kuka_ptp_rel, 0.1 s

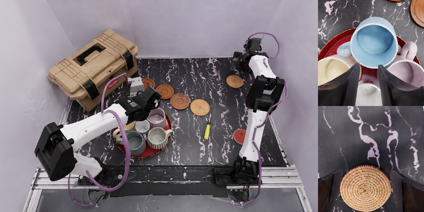R joints -12 146 129 -36 1 4, 595 -439 51, 59 -15 -79, -28 -96 -2, 75. L joints -46 83 61 -38 -42 -49, 291 134 150, 73 20 -65, 26 -97 0, 28. Camera -126 22 852, 51 2 -86, 0 -100 -3

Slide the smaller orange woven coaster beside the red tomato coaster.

R: PTP_REL {A1 0.06, A2 0.03, A3 0.03, A4 -0.03, A5 0.07, A6 -0.07}
R: GRIP(74.9)
L: GRIP(27.2)
